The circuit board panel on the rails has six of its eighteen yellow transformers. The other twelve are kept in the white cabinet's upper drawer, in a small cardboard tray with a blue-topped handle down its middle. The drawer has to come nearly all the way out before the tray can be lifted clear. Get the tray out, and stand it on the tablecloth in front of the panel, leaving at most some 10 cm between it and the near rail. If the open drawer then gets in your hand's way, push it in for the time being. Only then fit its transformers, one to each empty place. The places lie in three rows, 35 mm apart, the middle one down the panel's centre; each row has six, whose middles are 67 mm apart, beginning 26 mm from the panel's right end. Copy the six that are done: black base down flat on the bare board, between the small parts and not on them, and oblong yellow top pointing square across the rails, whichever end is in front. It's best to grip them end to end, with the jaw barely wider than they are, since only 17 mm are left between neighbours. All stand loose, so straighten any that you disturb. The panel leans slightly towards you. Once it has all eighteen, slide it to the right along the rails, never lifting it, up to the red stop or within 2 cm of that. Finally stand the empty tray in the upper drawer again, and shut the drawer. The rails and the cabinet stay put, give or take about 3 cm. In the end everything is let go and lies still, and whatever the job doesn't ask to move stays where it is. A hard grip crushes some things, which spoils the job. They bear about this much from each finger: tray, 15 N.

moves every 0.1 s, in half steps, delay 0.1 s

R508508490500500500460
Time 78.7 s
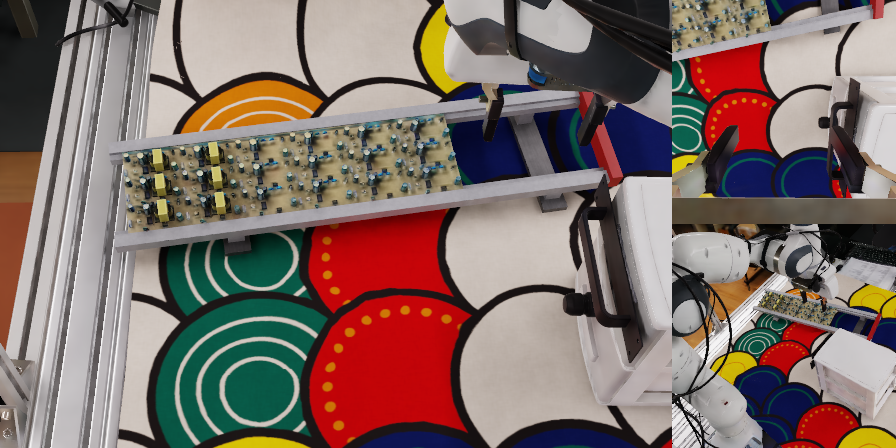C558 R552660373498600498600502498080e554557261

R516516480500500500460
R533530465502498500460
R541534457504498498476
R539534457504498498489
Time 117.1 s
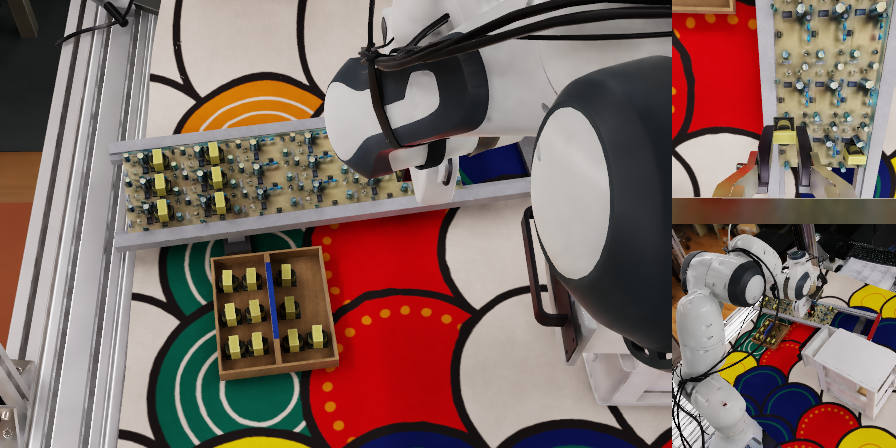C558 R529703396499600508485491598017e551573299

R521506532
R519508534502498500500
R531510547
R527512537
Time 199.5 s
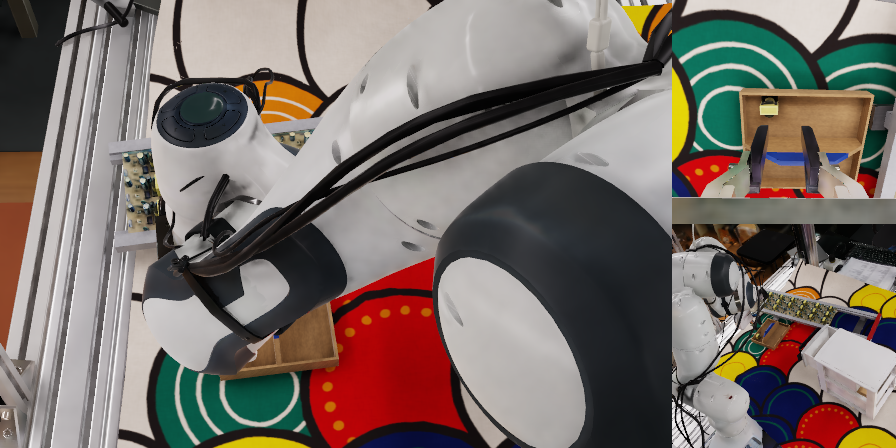C558 R480709350500600501483499599027e538568288

R496500484
R496502484498500502500
R496500486
R498500492
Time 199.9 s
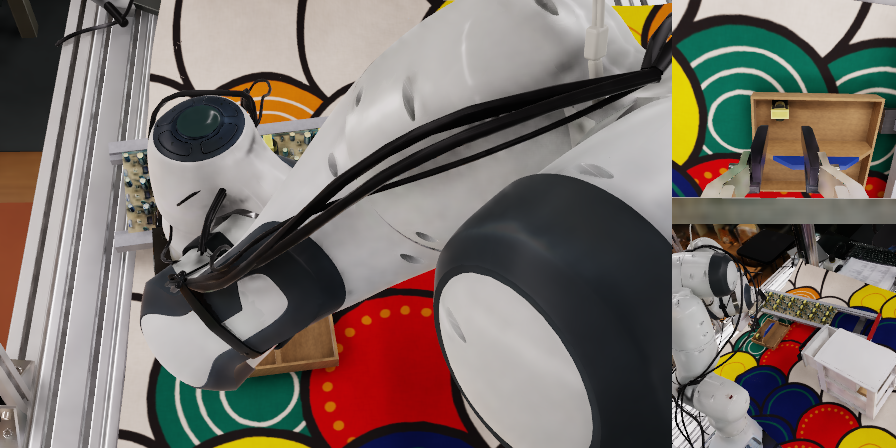C558 R479710346500600500483500599027e537567287

hold
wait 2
R502514498
R502528498498498500500
R502546500
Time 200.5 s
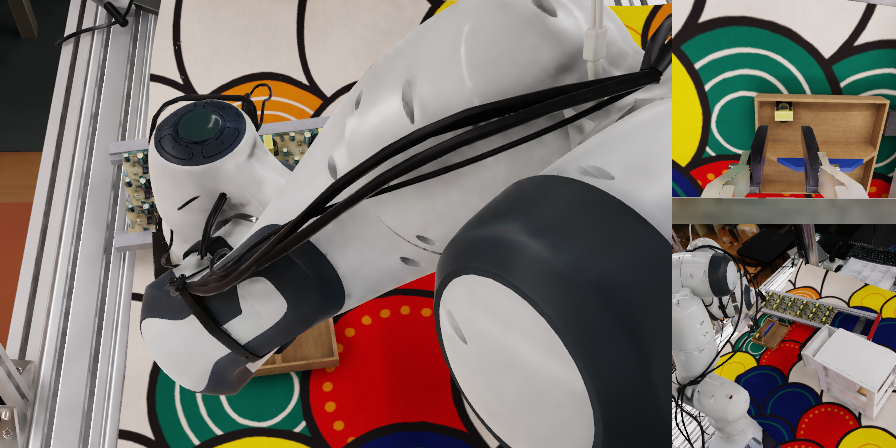C558 R479712345499600500483500598027e537568289

R500552504
R498542504
R498532502
R498518504
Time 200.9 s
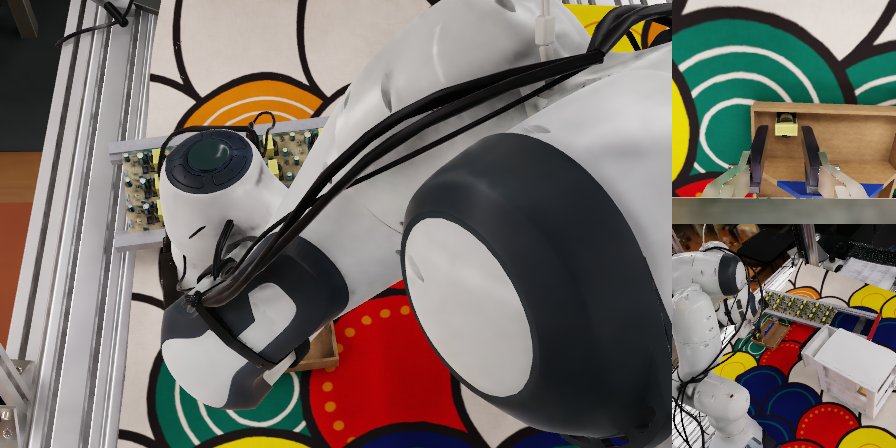C558 R480720345499600499482501598027e535572294

R498514502
R498508502500498498484
R500504502500498498484
R500502502500500500492
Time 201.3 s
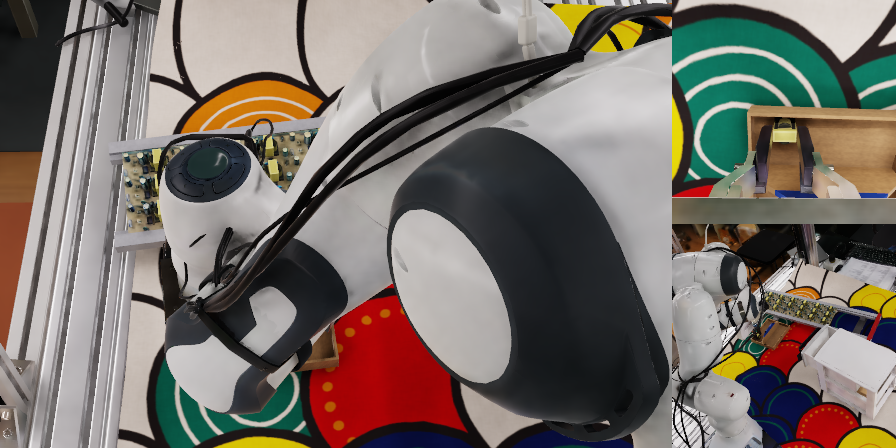C558 R479722345500600499482501598018e534573296

R500502502500500500494
R500502502500500500494
R500502500500500500494
R500482500500500500504
R500464500
R502420500
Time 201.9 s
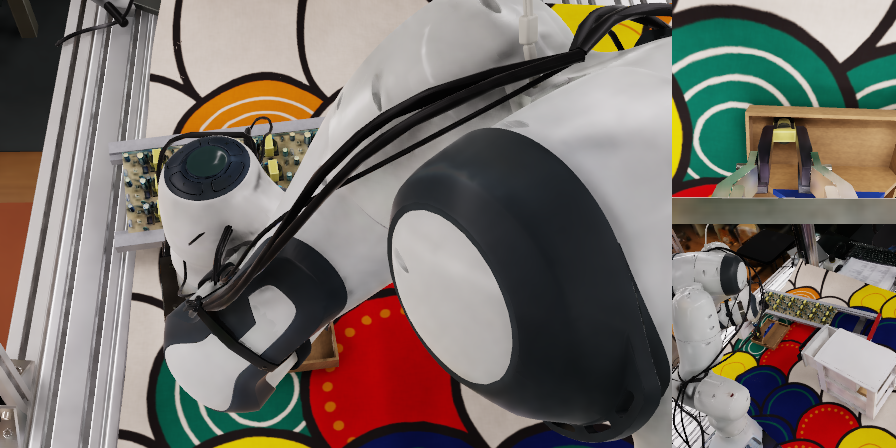C558 R479719346500600500482500598017e536571293

R504394498
R510420524502500500500
R515466550
R519500568502500502500
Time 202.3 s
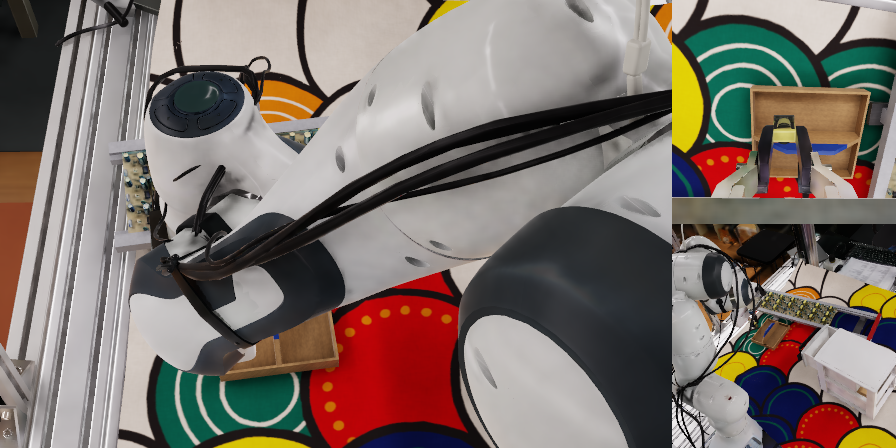C558 R480703349500600501482499598017e539565284

R519500574504500500500
R515490568506500500500
R513498564504500500500
R511504546
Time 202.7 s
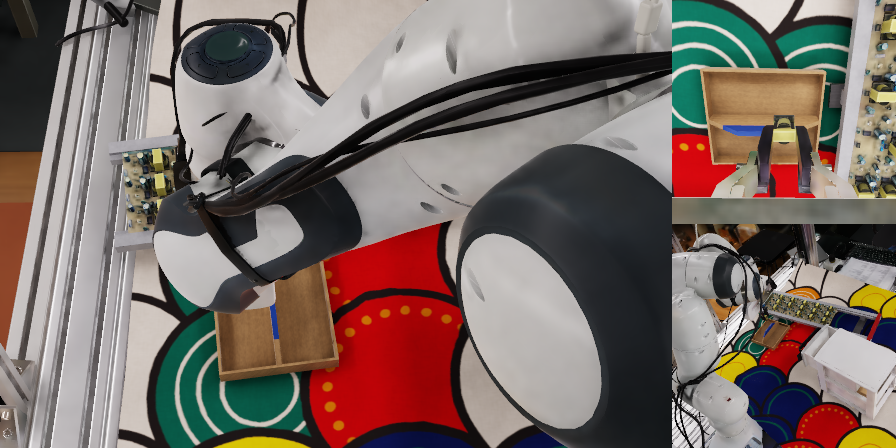C558 R484703364499600504482496598017e540568290

R513502548504500500500
R511498554
R517498574506500500500
R511504550
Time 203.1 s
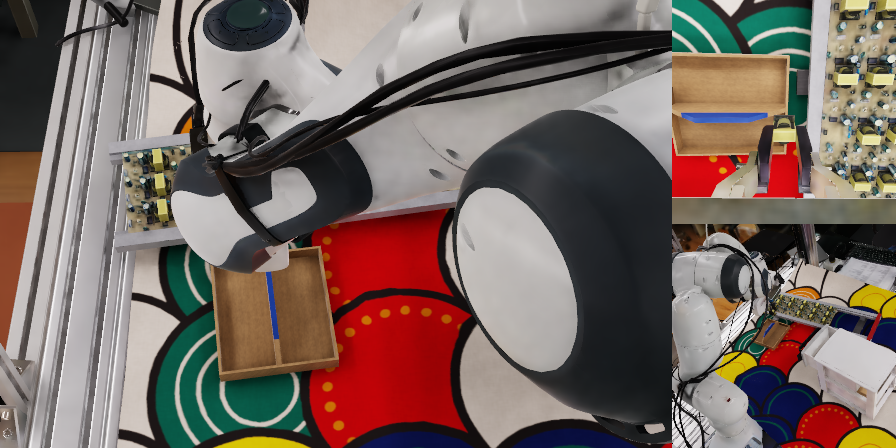C558 R486703375498600507483493598017e541571295

R509508544504500500500
R507508544
R513512556504500500500
R509514544
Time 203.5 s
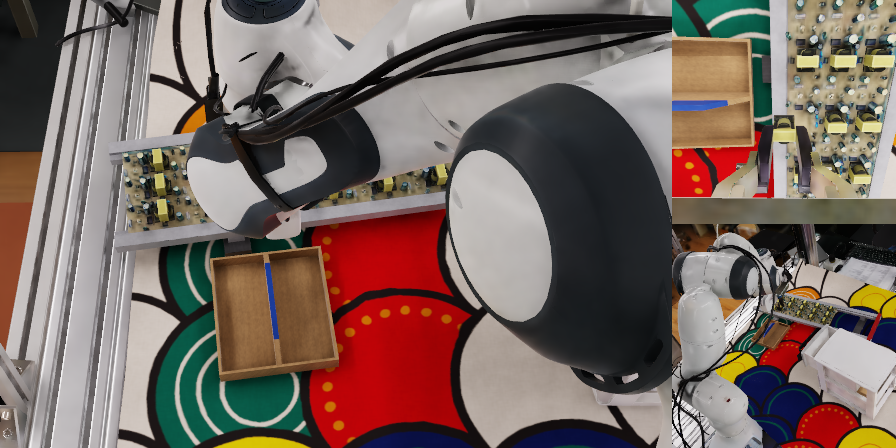C558 R489705386498600510483490598017e542575300

R504504522
R500508508
R500518502
R500524504
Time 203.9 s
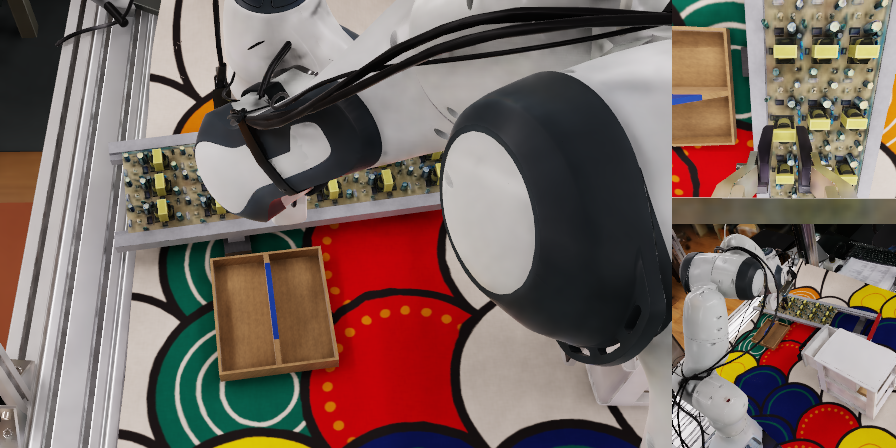C558 R490707390498600510482490598017e542578304

R498518506
R500510504
R498510504
R500514504
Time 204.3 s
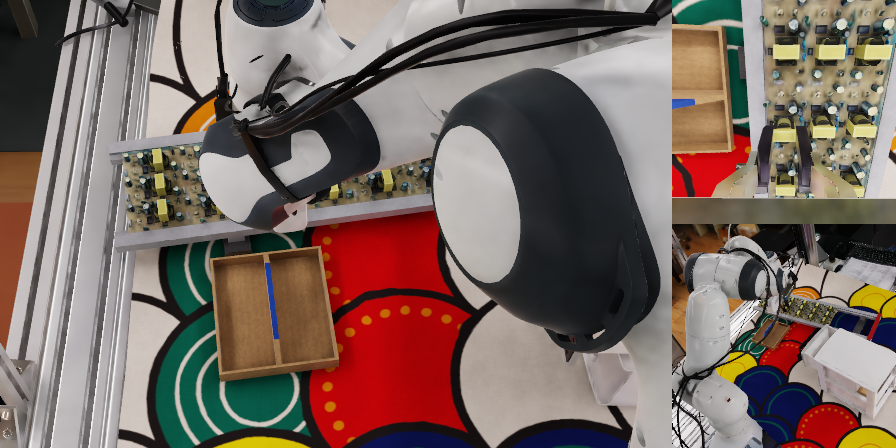C558 R490711390498600510482490598017e541580306

R500514504
R500506502
hold
hold
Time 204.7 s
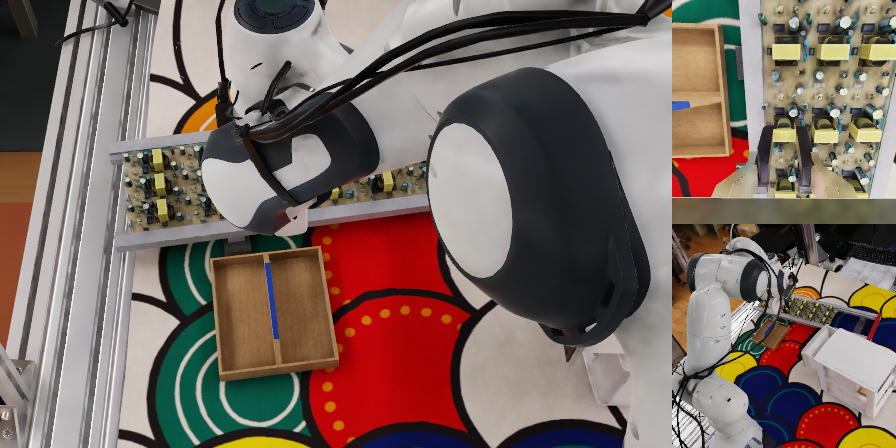C558 R490713391498600510482490598017e541581307

hold
R498500502502500500514
R498500502502500500505
hold
hold
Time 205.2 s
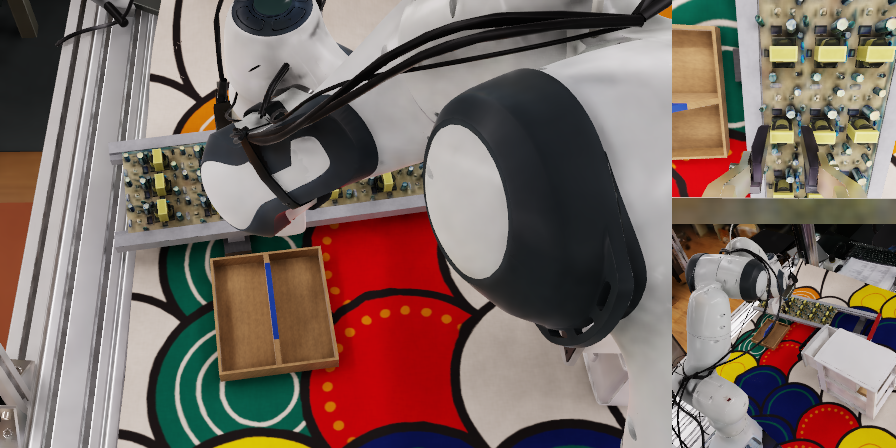C558 R489713391498599511482489598024e540581307

hold
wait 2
R502480496
R502462494
R476454494
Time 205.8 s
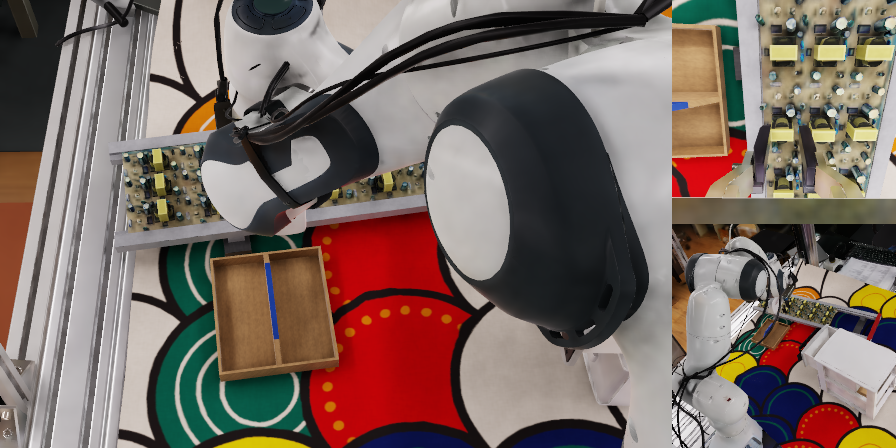C558 R490711391498599511482489598023e540580306

R446462493
R442480495
R444492499
R442500505
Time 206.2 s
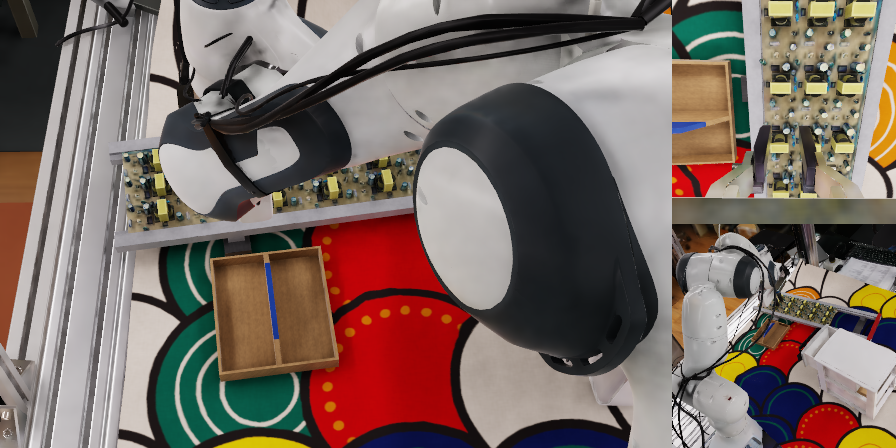C558 R480704390498599511482489598023e537579304

R426506505
R448502503
R456500503
R450500505
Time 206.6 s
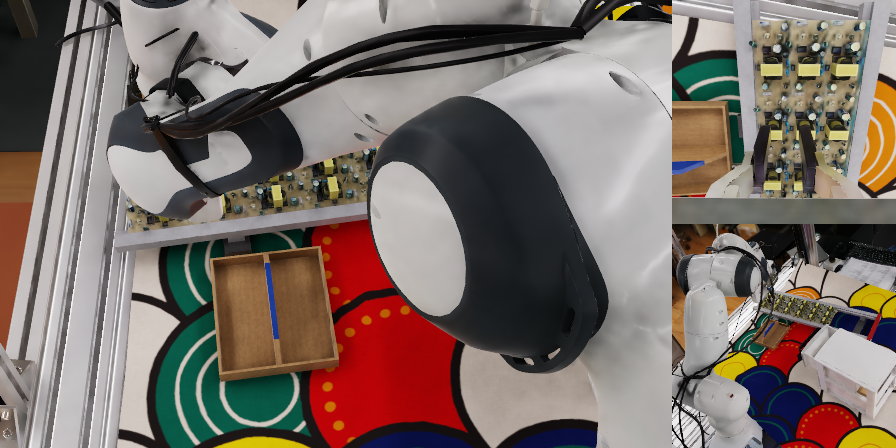C558 R468704390498599511482489598023e533582306

R424504503
R448504501
R460500507
R458500507
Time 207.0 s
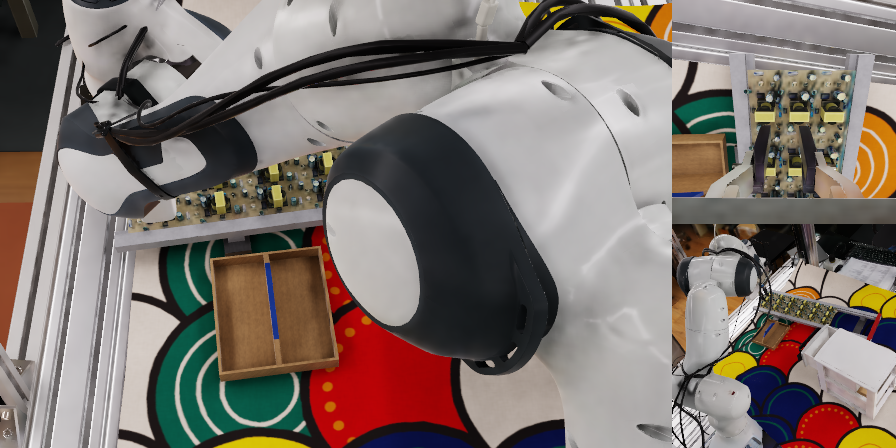C558 R457704390498599511482489598023e527586307

R440502503
R450504499
R476500506
R482500506
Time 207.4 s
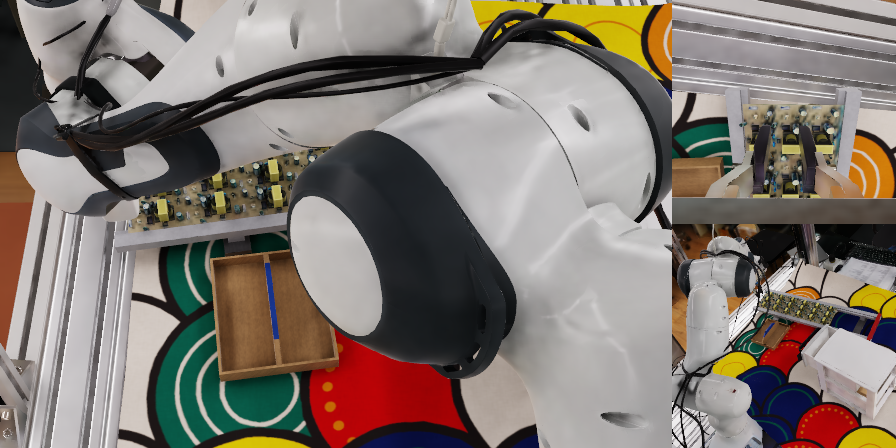C558 R447705390498599511482489598023e523590308

R478502504
R476502502
R482502502
R486500504
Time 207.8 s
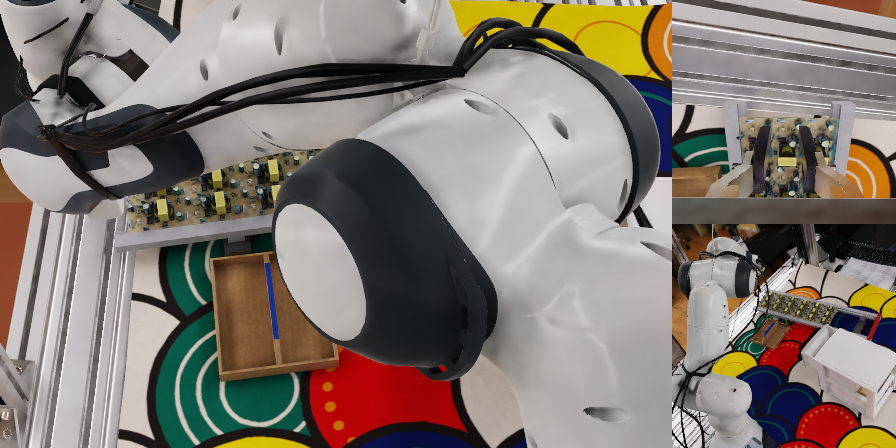C558 R443705390498599511482489598023e521592309

R486502502
R484502502
R488502502
R492500504
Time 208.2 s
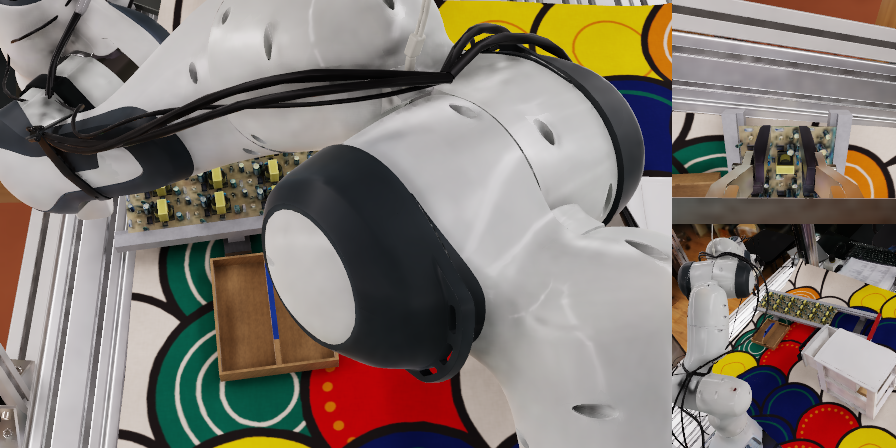C558 R440705390498599511482489598023e520593309

hold
hold
hold
hold
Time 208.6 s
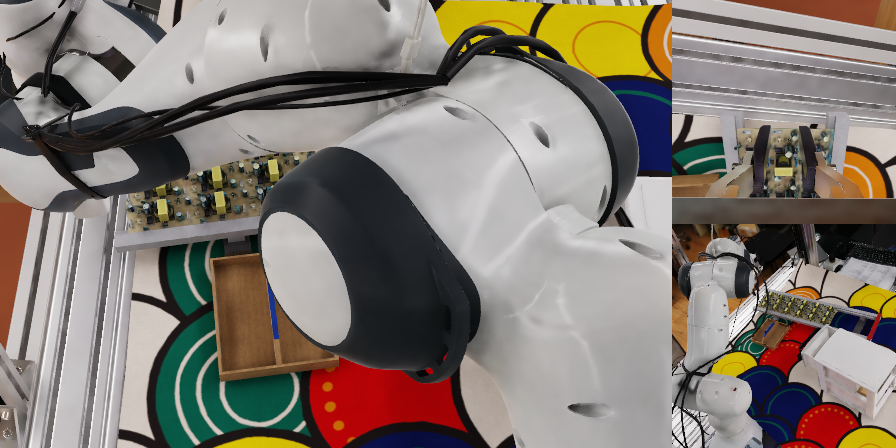C558 R440705390498599511482489598023e519594309

hold
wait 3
R500518502
R500536504
R498550506
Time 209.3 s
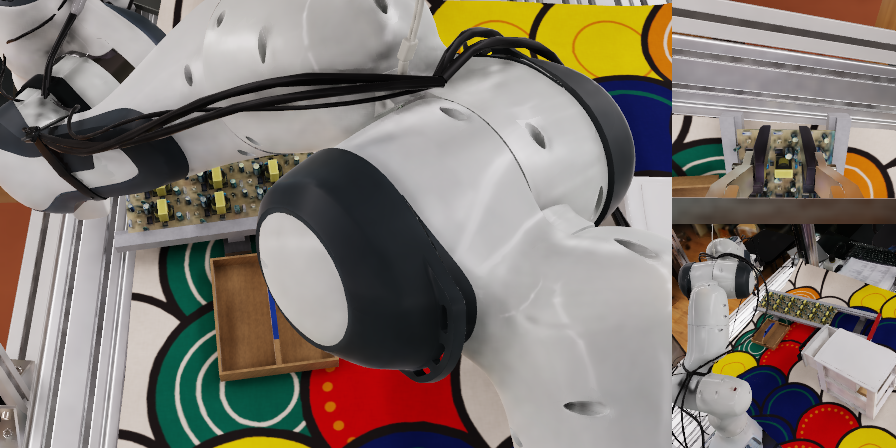C558 R440707390498599510482490598023e519595310

R496550506
R502534506
R508520506
R520506506
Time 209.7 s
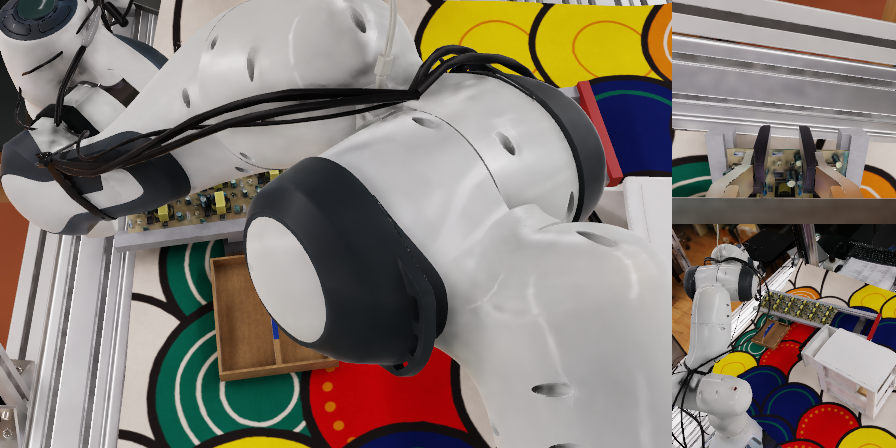C558 R440716391498599510482489598023e518600312

R526500505
R548498507
R568498509
R568500509
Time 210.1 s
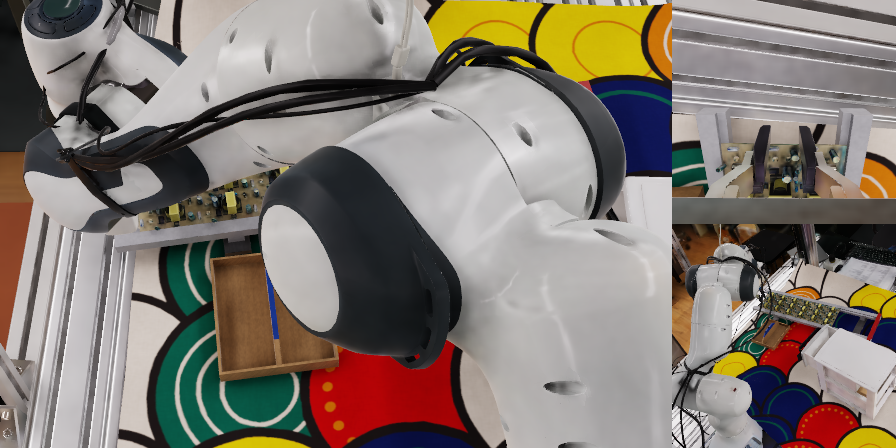C558 R447716393499599511482489598023e520598313

R564500507
R562498505
R572496509
R550498507
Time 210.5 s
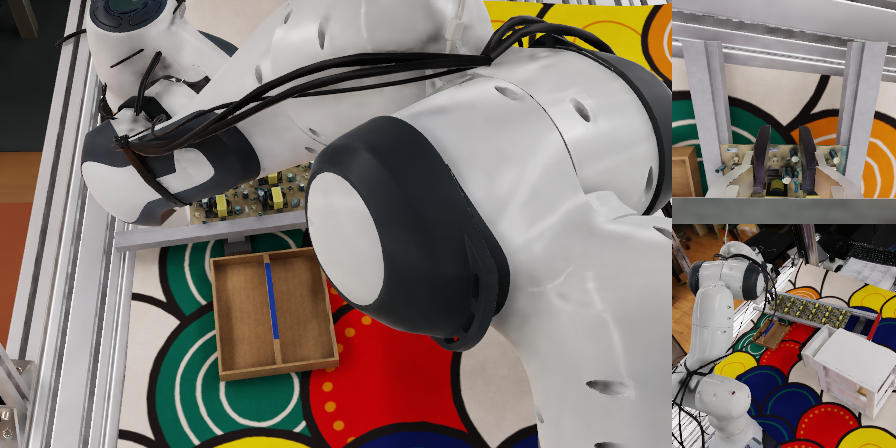C558 R461717396499599511482489598023e527594313

R544500503
R550500501
R560496507
R564496509
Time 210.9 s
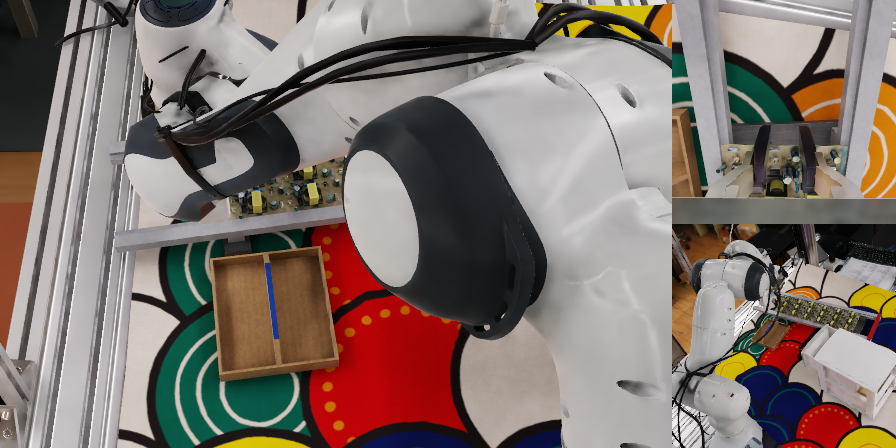C558 R472717398499599511482489598022e532591313

R552498505
R546500503
R546498505
R526498501
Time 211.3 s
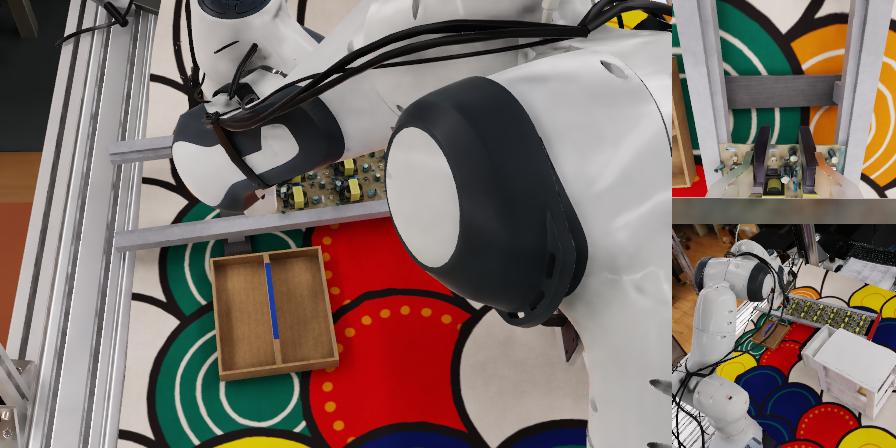C558 R483716400499599511482489598022e537589313

R514498496
R496494494
R488490494
R488460490
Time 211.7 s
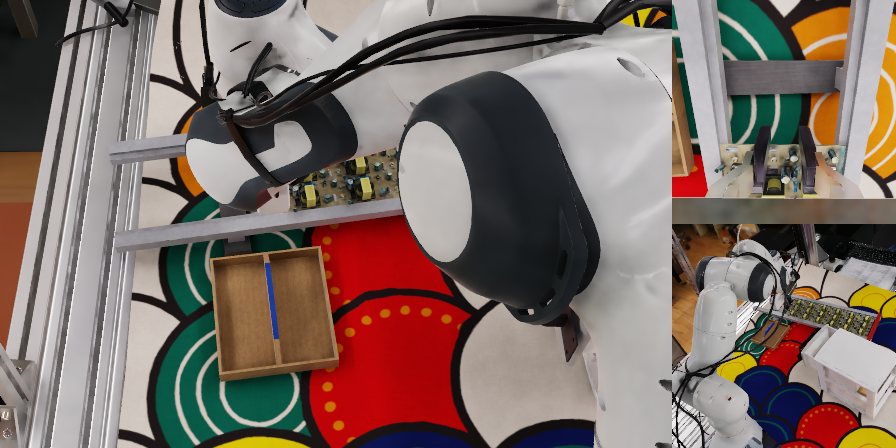C558 R485716400498599511482489598022e538588312

R494436488
R502434488
R502454488
R500486492
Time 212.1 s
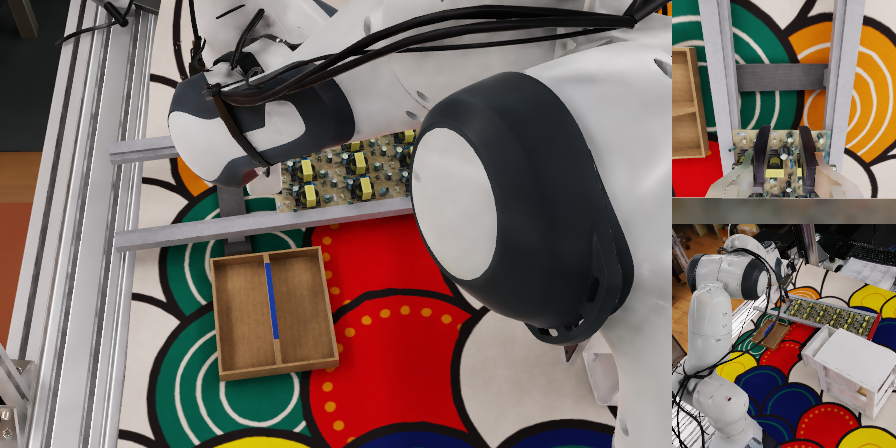C558 R483705399499599511482489598022e539583308

R500498496
hold
hold
hold
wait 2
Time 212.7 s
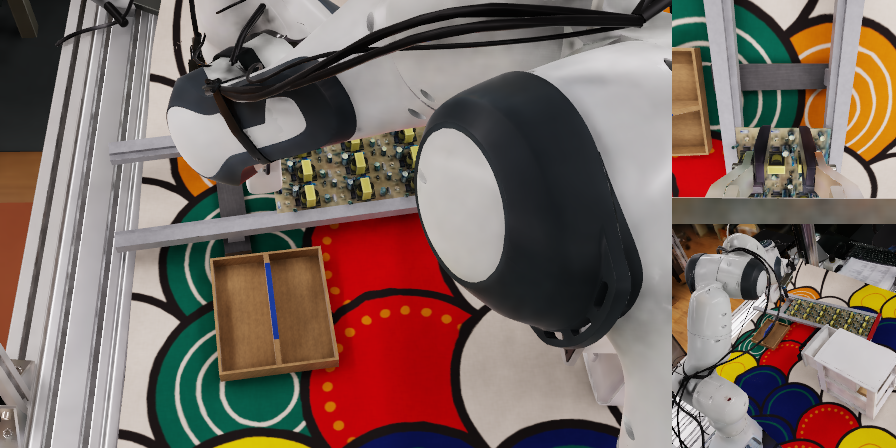C558 R483704398498599511482489598022e539582307

hold
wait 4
R506492496500506500500
R512482492500512502500
R526464483500524500500
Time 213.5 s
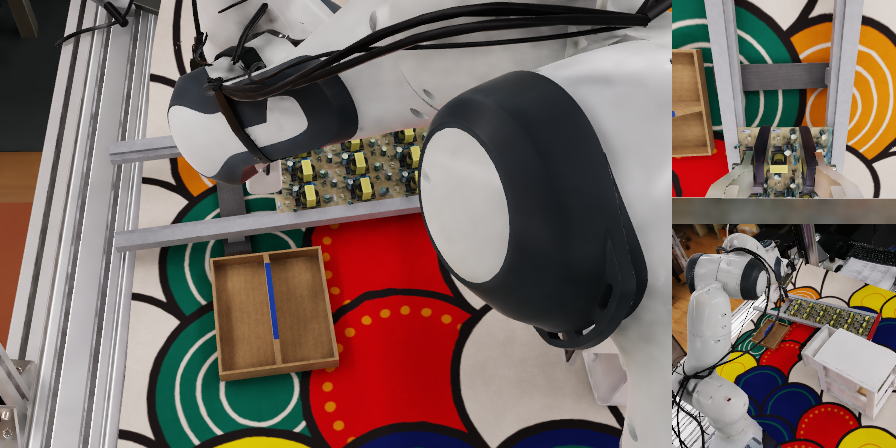C558 R484703398498599511485489598022e540580306

R536452477498532500500
R541446473498536500500
R540444475498536502500
R541448473498536502500
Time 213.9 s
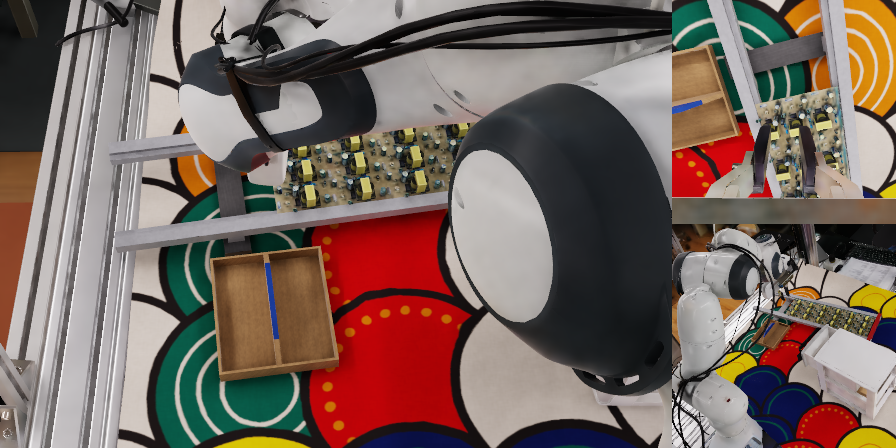C558 R491693393499599510509490599022e542573298

R541448473498536502500
R541452473498534500500
R543456471498534500500
R545464471498536500500
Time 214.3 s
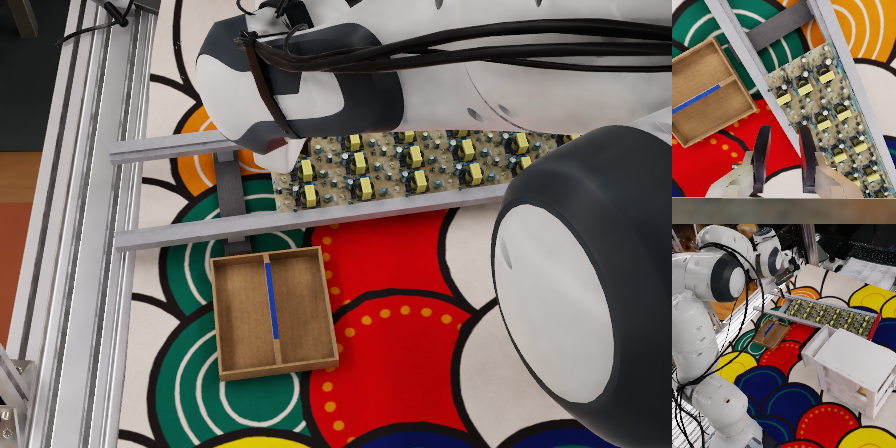C558 R500682388500600509535492593022e544566287

R549468469498536502500
R551478467498536502500
R553484465498536502500
R557492463498536500500
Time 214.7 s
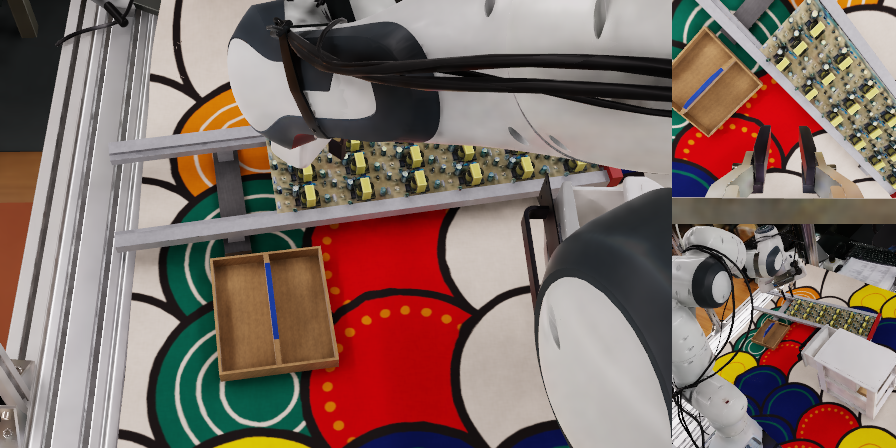C558 R510676381501600507559494580022e546561277

R559494461498536502500
R559500461498534502500
R559502461498534502500
R532502479500520500500
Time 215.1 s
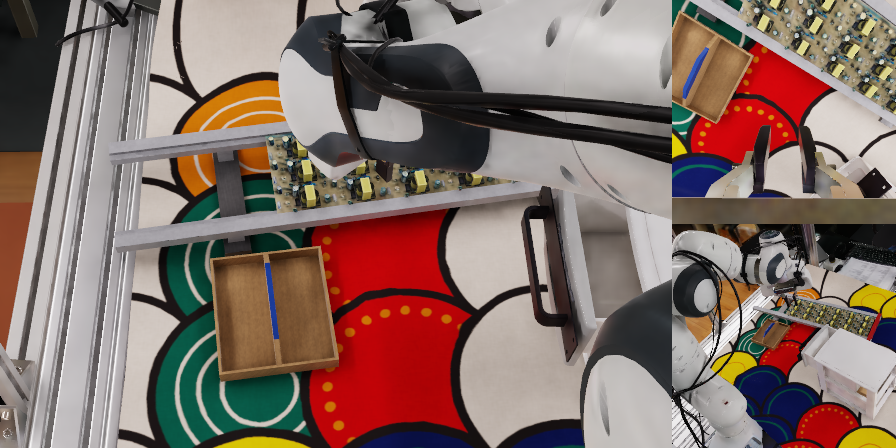C558 R524676372502600504580496559022e548558268

R534500479500520500500
R545500471498530502500
R540500475498522500500
R536498475500520500500
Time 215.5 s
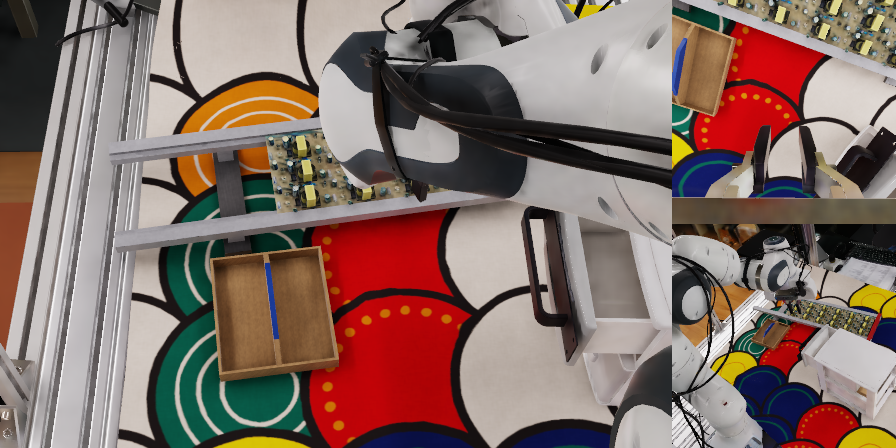C558 R531676367502600503588497547022e549557263

R539502473498530502500
R540504475498520502500
R540498477500520502500
R534500475500528502500
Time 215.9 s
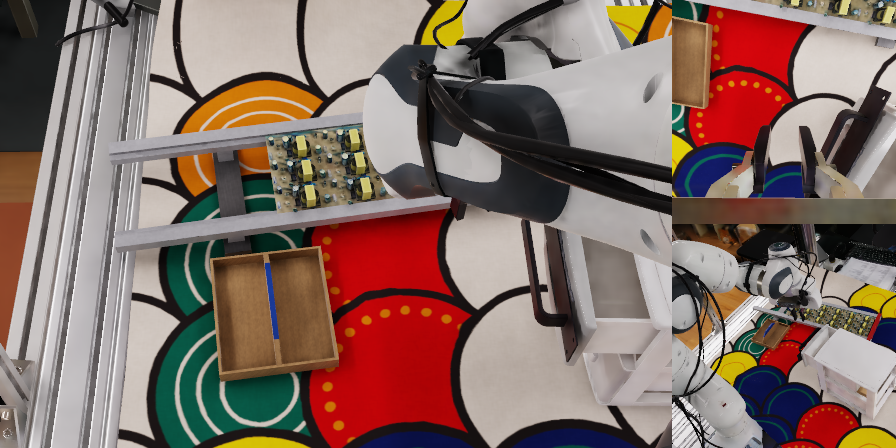C558 R539676362501600502596499529022e550557257

R538502475498520500500
R532500481500516500500
R522500484500518500500
R530500479498518500500
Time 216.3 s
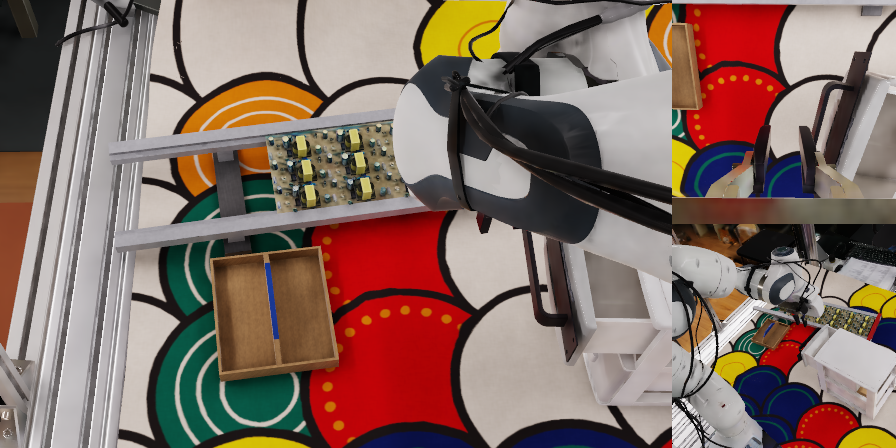C558 R546677358501600501599499516022e551556254

R526498485500514500500
R514498492500508500500
R510500492500506500500
R512500494500508500500
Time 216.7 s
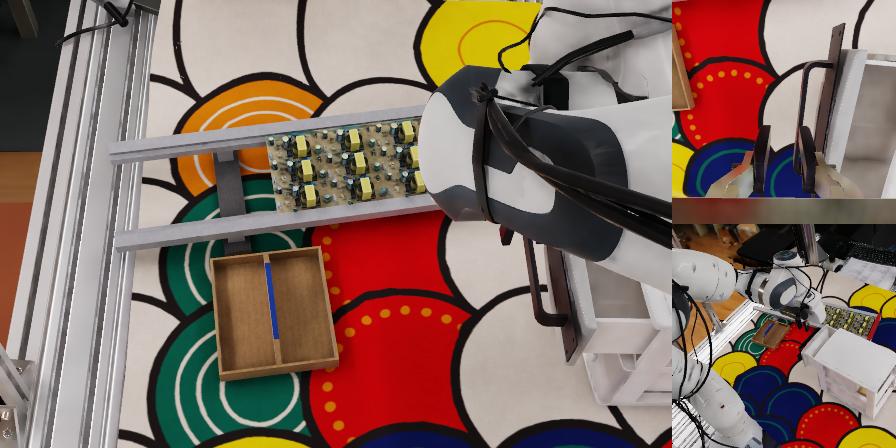C558 R551677355501600501600499507022e551556251

R512500494500508502500
R512498494500508502500
R512498492500508500500
R510498492500506500500
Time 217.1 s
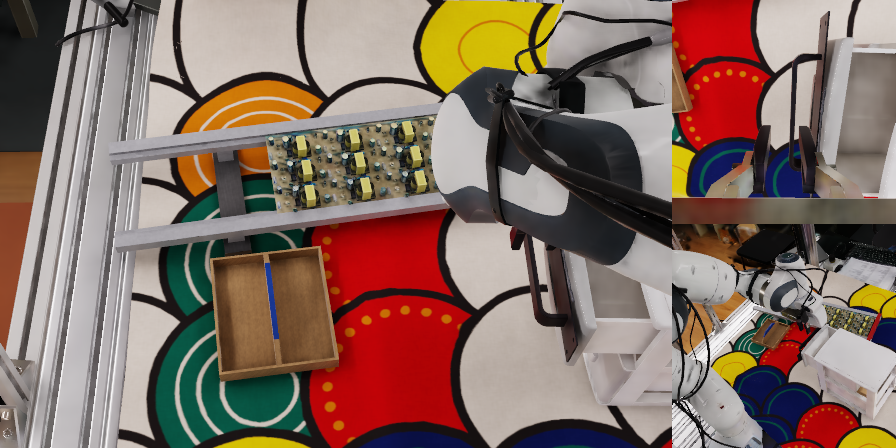C558 R553677353500600501600500501022e551556250

R504498496
hold
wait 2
R500516502
R500534502
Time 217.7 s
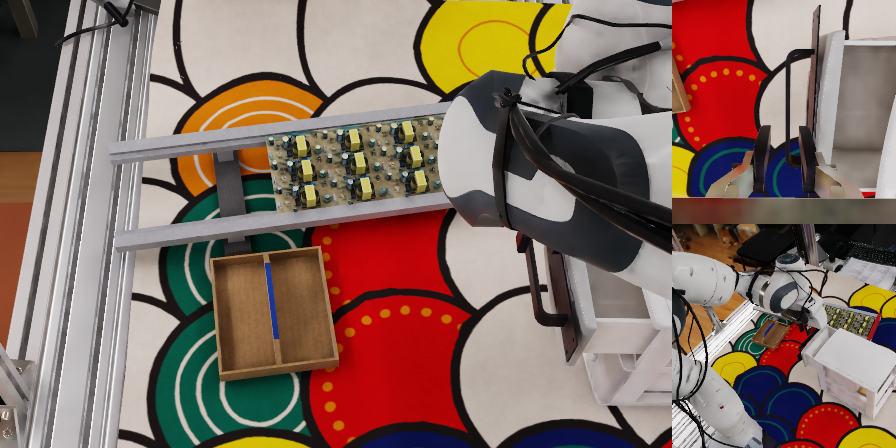C558 R554677352500600500600500500022e551556251

R500550504
R500552504
R494536504
R488526502
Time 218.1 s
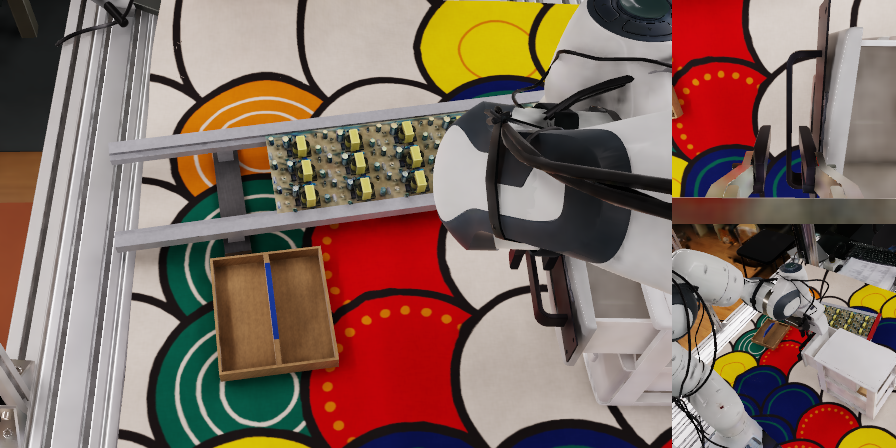C558 R554687353500600500600500500022e552556256

R468510501
R454504501
R434502501
R428502501
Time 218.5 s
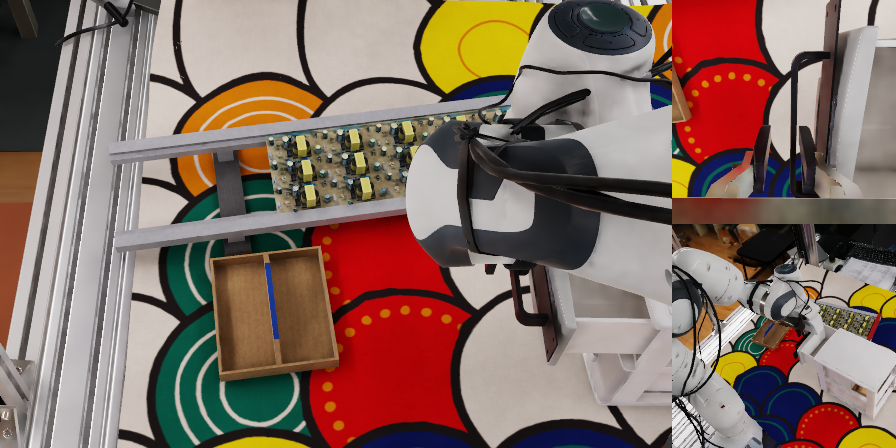C558 R547688353500600501600500500022e551557258

R436502503
R442502503
R450502503
R450500501
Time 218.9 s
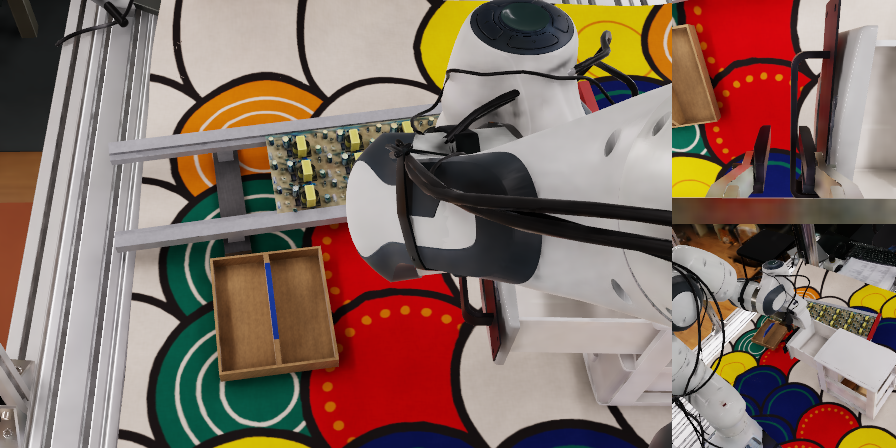C558 R533688353500600501600500500022e549557259

R460500501
R476500502
R480502502
R480502502
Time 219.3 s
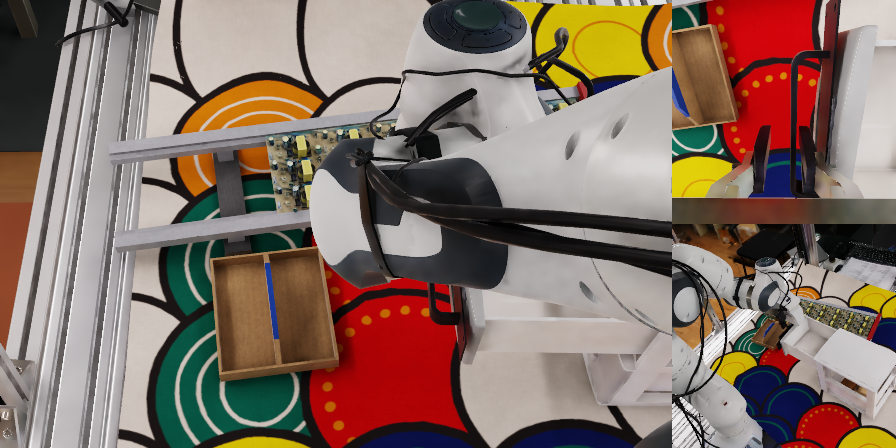C558 R527688353500600501600500500022e548557260

R478502502
R482502502
R484502502
R484502500
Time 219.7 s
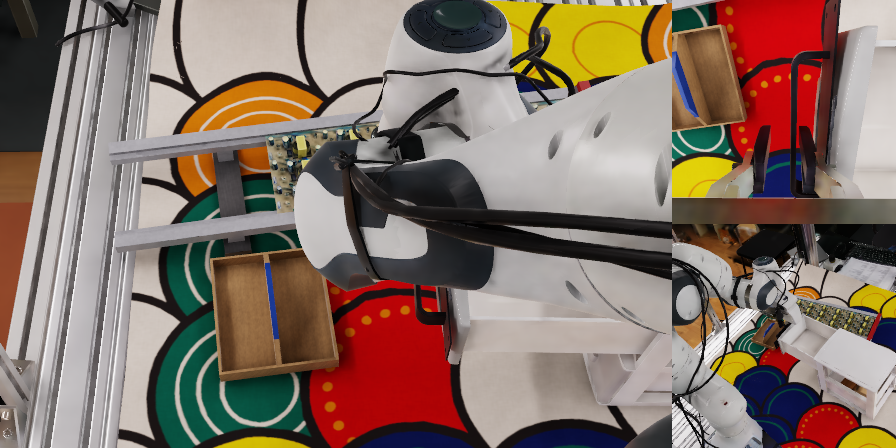C558 R524688353500600501600500500022e548557260

R484500500
R490500500
R494502502
hold
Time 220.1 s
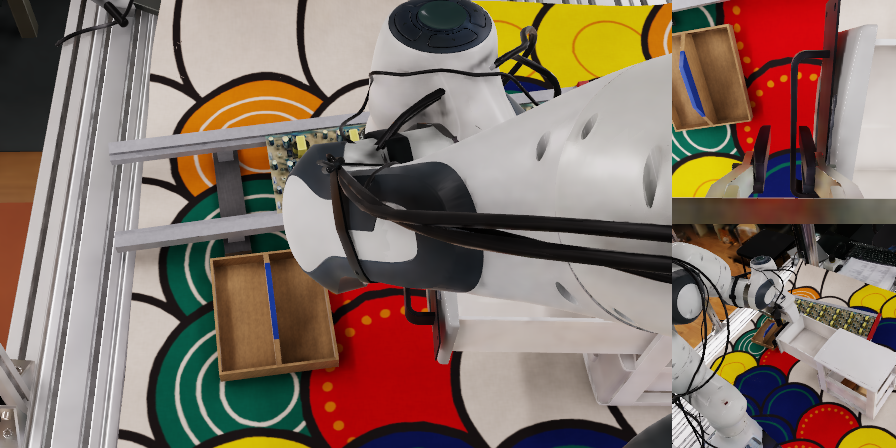C558 R521688353500600501600500500022e547557261

hold
hold
hold
R502486502
R508472500
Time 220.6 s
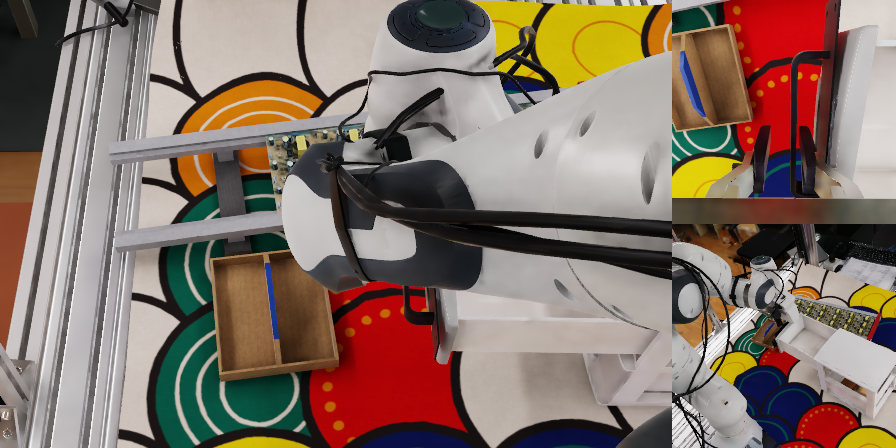C558 R521688353500600501600500500022e547557261

R484456502498496500500
R456452503498494500500
R430472509498492500500
R430494509498492500500
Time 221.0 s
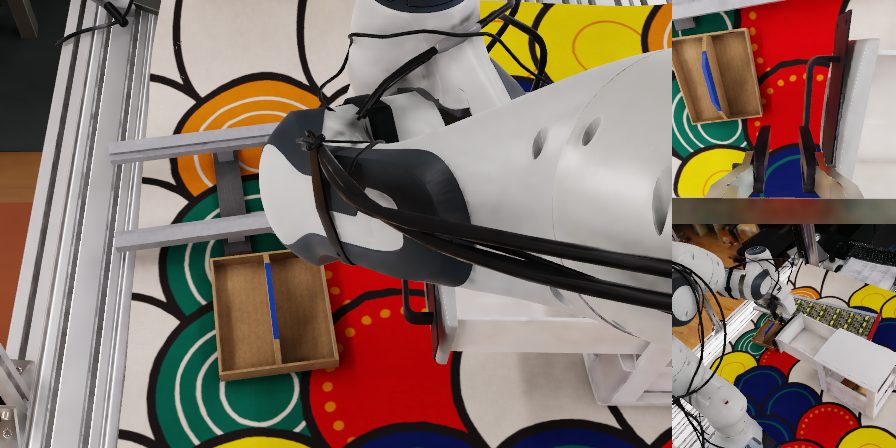C558 R513679354500600500600500504022e547557259

R438510509498492500500
R436510513500492500500
R434508511500490500500
R434512511500490500500
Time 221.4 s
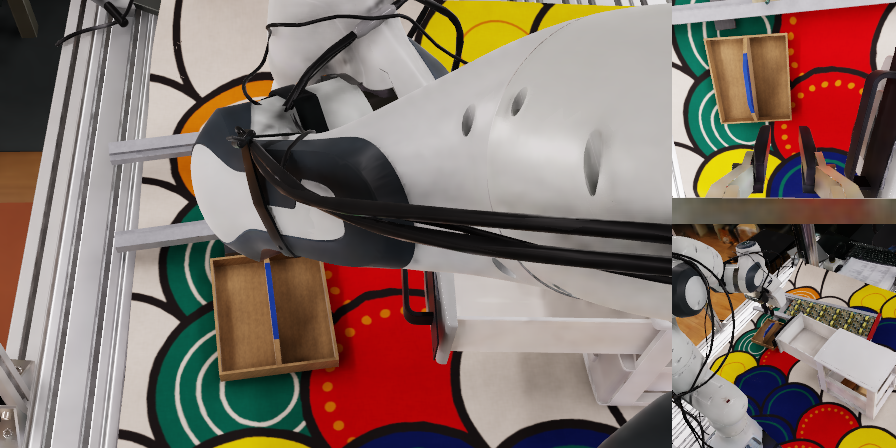C558 R501681356500600500600500510022e545558264

R448532511500494500500
R460550509
R468560505500496500500
R480558506
